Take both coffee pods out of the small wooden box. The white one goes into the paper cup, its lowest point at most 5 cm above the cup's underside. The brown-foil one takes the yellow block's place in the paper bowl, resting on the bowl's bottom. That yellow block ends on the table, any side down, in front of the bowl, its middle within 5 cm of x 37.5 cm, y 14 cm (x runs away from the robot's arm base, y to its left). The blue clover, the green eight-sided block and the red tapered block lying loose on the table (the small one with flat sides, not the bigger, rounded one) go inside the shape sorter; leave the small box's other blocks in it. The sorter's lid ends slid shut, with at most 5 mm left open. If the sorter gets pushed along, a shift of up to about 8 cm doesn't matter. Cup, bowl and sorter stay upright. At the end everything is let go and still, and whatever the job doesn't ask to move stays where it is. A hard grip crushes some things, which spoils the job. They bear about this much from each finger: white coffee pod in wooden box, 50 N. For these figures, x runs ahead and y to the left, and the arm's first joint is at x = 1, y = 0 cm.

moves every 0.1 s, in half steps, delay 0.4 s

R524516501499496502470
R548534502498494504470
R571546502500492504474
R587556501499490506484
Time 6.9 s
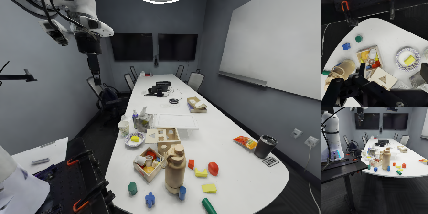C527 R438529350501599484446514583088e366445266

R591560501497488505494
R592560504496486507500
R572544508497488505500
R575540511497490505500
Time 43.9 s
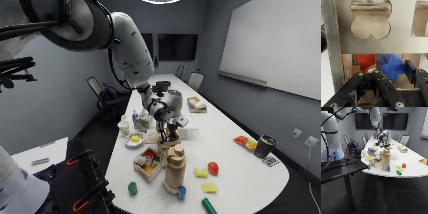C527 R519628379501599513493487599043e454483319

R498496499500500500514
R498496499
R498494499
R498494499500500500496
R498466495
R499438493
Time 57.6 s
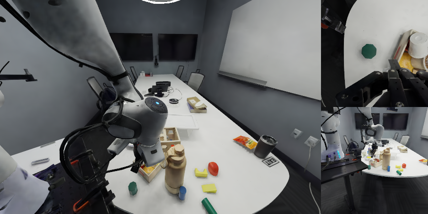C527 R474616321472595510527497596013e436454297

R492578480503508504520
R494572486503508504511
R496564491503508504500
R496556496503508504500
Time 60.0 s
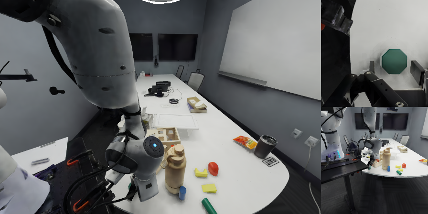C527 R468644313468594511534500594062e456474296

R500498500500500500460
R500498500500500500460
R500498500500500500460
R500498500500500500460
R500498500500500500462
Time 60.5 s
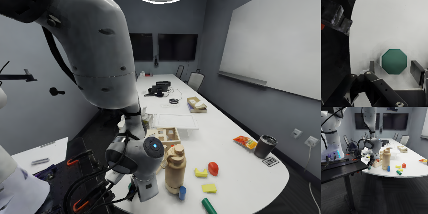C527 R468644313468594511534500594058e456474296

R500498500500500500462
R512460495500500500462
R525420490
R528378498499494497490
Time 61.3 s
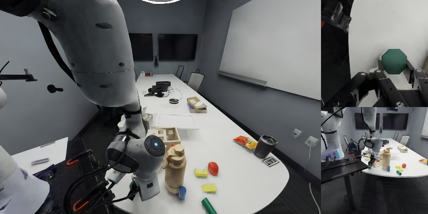C527 R472639313469594512534499594038e452470296

R490360591492486494490
R500374592492486494490
R509384592492488494490
R524408582491488495490
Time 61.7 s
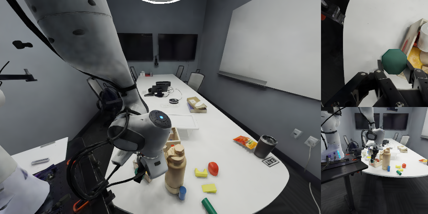C527 R478618323474596511525496597038e439457298

R537430573493490496490
R544448565493490496490
R532468539492494498490
R539482538491496500490
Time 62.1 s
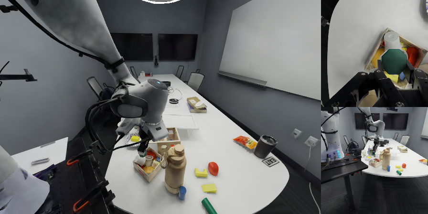C527 R480602339478597508516495599038e427450300

R548492542491494500490
R561496553491494500490
R550502543491496500490
R554506543491496500490
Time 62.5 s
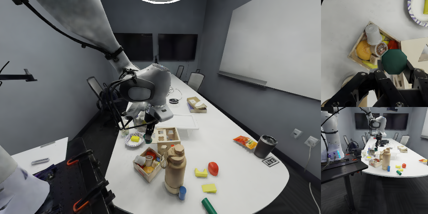C527 R486595349481598507511495599038e425449302

R561510544489494499490
R570510549489492499490
R557510538491496500490
R562512538491496500490
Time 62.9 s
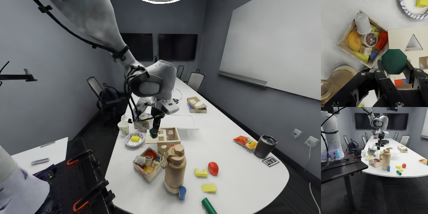C527 R494594357484598507506494600038e429452305

R566514538489496499490
R570512542489496499490
R561512535489498499490
R553520529489498499490
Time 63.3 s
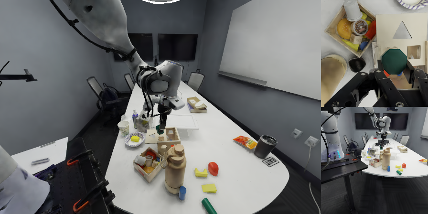C527 R503594365485599506502494600038e435457309

R546524519487496498490
R540526514488496496490
R535524511488496496490
R530520506488498496490
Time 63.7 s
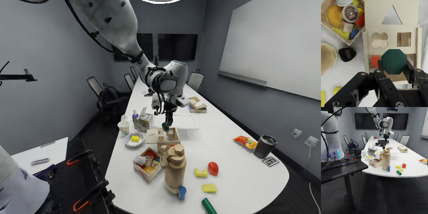C527 R511595372487599506498494600038e440462312

R528516503490498497490
R524512501489500499490
R523512498489498499490
R521512497489498499490
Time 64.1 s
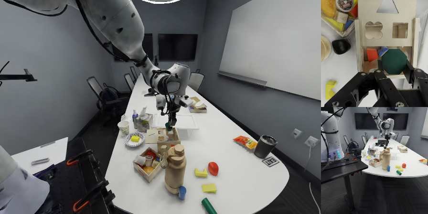C527 R515599376488599505495495600038e443466315

R520512497489498499490
R514508494489498499490
R512506490489500499490
R508502488489500499490
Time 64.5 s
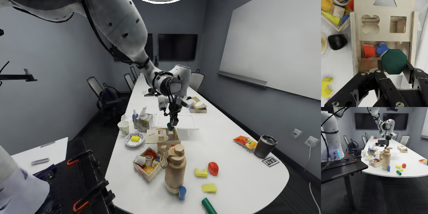C527 R518600378489599504494495600038e445469316

R507502486489500499490
R505502485489500499490
R505502485489500499490
R504502488491502500490
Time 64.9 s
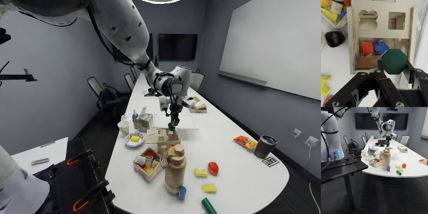C527 R519601379490599504493495600038e446470317

R503500495493502501490
hold
hold
hold
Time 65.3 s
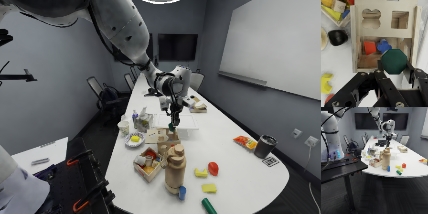C527 R520601377490600501492498600038e446471317

hold
hold
hold
hold
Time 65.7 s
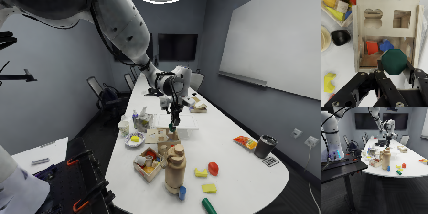C527 R520601377490599499493500600038e446472318

R497522496
R497544496
R497562496
R501574498
R505580503
R508580506504500496490
R512556508504500496490
R512548508504500496490
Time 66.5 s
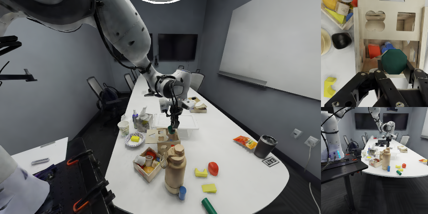C527 R519608376488599498493501600038e447474319

R513542509503500495490
R512540508504500493490
R512530508504500493490
R509530509504500496490
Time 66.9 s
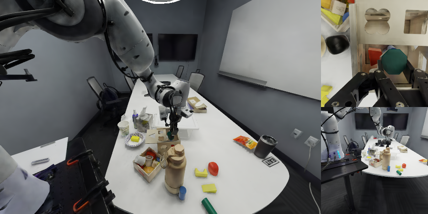C527 R518618375487599498494501600038e450480321

R510526507
R510524507504500496490
R510524507504500496490
R510524507503500495490
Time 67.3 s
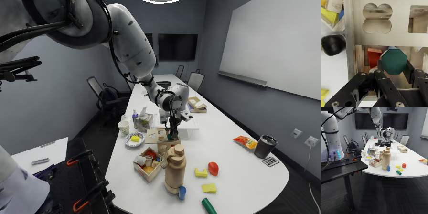C527 R518623375488599498494501600038e452483322

R510524507503500495490
R510522507503500495490
R510516507504500496490
R508510506504500496490
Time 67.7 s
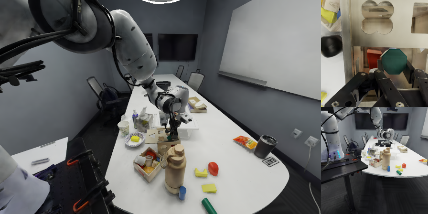C527 R518626375487599498494501600038e453485323

R508504506504500496490
R508502506504500496490
R508502506504500496490
R508502506504500496490
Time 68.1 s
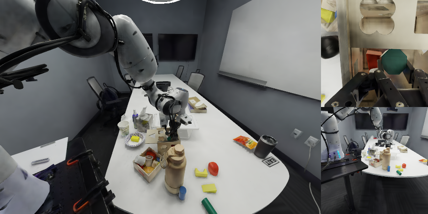C527 R518628376487599498494501600038e453487323

R504502504
R502504501
hold
hold
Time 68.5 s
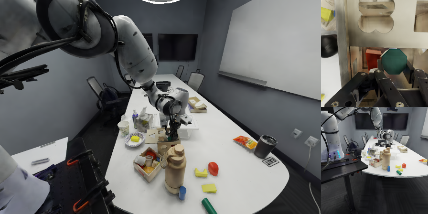C527 R519628376489599499494501600038e453487323

hold
R496500498
R496500498
R496500498
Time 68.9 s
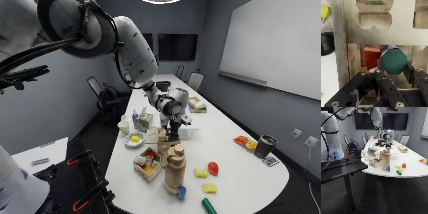C527 R520628377490599500494500600038e453487323

R496500498
R496500498
R496500498500500500514
R496500498
R496500498
R496498498500500500496
R500468500500500500492
R500442500500500500493
R500416500
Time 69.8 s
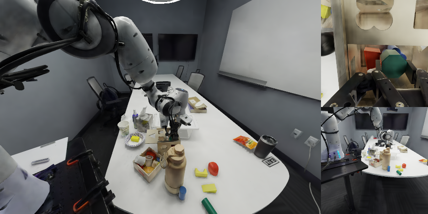C527 R520629376490599500494500600049e453487323

R498396499
R479382494
R462376492
R429376489496498503500
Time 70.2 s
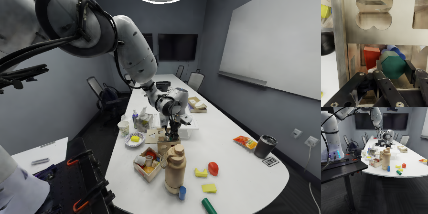C527 R521626377491600501494499600042e452484322

R402376486497498501500
R385400484
R378424481496502500500
R382444481496504498500
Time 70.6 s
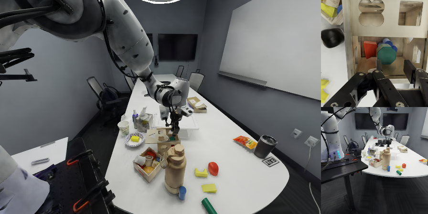C527 R520611377492600501494498600042e447475320

R387460483497506496500
R390468487498506495500
R394472489498506495500
R394474491498504495500
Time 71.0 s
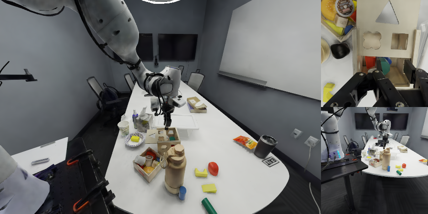C527 R504600376492600500491499600042e438463316

R394474491501504494500
R399476491501504494500
R403494491499506493500
R410510492499506493500
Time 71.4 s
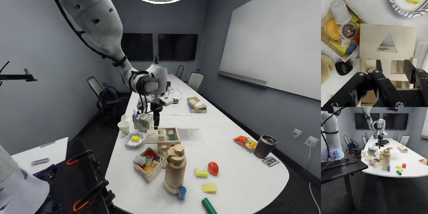C527 R489599374493600500492500600042e429456314

R420524495499504493500
R447546498499504493500
R472562502499504493500
R493570505499504493500
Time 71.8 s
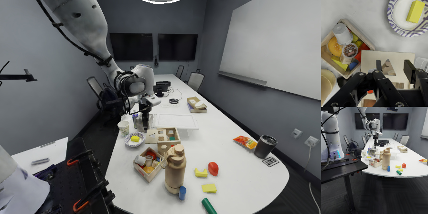C527 R474600373494600500492499600042e423452313

R504560509498502495500
R514558512
R520550517
R525544522498502495500
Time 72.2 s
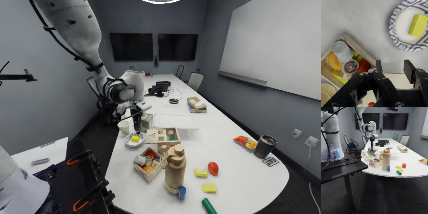C527 R466608371497600501493499600042e423453315

R526538524498502495500
R525534526498502495500
R523530525
R521526524
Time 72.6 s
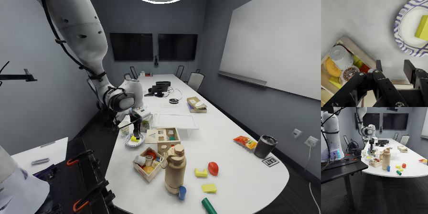C527 R466616370497600501492499600042e427457319

R522524522
R522522522
R522522522
R520516523
